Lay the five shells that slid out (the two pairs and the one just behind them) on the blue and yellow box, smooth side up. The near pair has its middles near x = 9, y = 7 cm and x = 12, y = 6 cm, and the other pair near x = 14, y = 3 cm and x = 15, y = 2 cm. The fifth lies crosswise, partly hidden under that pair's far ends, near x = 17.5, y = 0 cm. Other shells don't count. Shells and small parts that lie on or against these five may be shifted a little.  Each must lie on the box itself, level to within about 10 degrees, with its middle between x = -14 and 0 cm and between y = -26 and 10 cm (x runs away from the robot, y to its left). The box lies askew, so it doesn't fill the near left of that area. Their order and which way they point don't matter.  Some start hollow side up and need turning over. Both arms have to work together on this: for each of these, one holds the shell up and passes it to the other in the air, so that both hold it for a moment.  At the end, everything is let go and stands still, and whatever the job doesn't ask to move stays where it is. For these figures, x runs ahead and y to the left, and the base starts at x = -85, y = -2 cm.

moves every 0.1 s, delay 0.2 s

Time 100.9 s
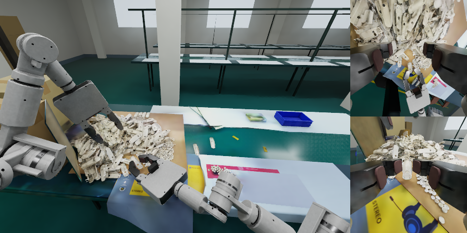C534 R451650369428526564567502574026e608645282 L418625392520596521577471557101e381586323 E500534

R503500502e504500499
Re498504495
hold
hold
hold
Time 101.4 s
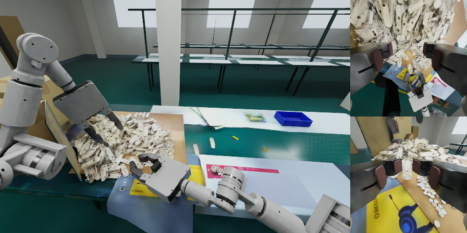C534 R452649368423524559561501579026e616642285 L418625392520596521577471557101e381586323 E500534

R500500500483505513500
R500500500466511526500
R500501499461512529500
R499501499461512529500
R500501500461512529500
R500501499461512530500
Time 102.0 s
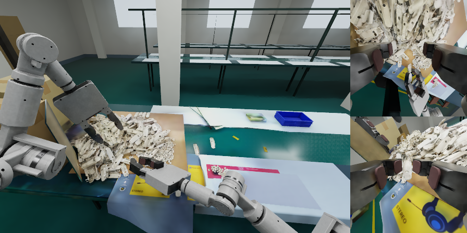C534 R452648369423524559560558555026e609649272 L418625392520596521577471557101e381586323 E500534

R500502499461512529500
R500501499461512529500
R500500500461513530500
R500500499461513530500
R499500499461512529500
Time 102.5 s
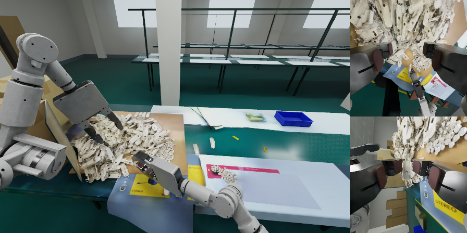C534 R453648369423524559516597482026e592655251 L418625392520596521577471557101e381586323 E500534

R499499499461512530500
R500499500461512530500e467489476
R500500500461512530500e472489482
R500499500462512529500
R499500499462512529500
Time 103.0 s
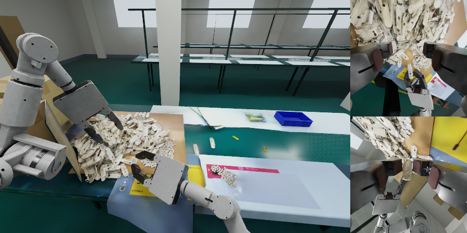C534 R453649369423524559458549424026e570651233 L418625392520596521577471557101e381586323 E500534

R500499500479507516500e484491492
R500499500496502503500e504502502
hold
hold
hold
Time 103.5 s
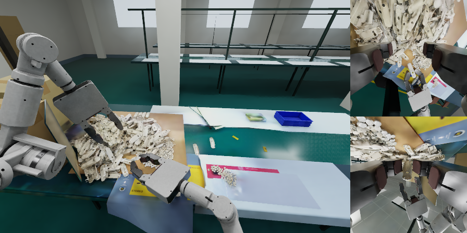C534 R453650369423524559439500421026e560646227 L418625392520596521577471557101e382586323 E500534

hold
L507504497498499500500e504499501
L525514489491495499500e516497504
L543524478484491500500e529493506
L552529469481489502500e537490506
L551527466482488504500e538490505
L540521469485490505500e533490503
